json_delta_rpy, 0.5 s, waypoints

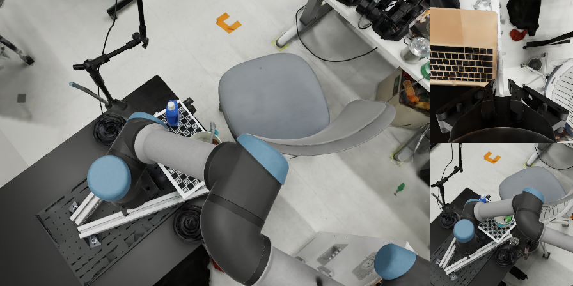R 455 -681 261, -1 0 -100, 6 100 0, 32. Camera 157 -263 1160, 16 21 -97, 79 -61 0

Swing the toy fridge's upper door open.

{"arm": {"position": {"x": 1.7, "y": 15.9, "z": -17.6}, "rotation": {"roll": 0.4, "pitch": -0.3, "yaw": -3.1}}}
